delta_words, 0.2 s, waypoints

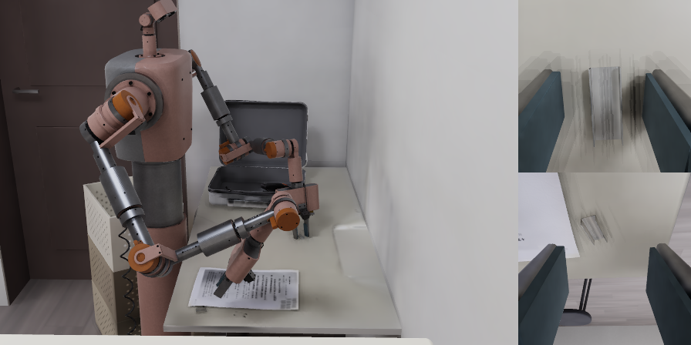R -97 799 1329, -53 85 6, -10 1 -100, 33. L 139 865 1779, 10 98 -20, -91 1 -41, 33. Camera 879, 0 34 94, 100 0 0

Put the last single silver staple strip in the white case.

R right 0 tipaway 0 close 1 L left 1 down 1 near 1 tipaway 0 close 33
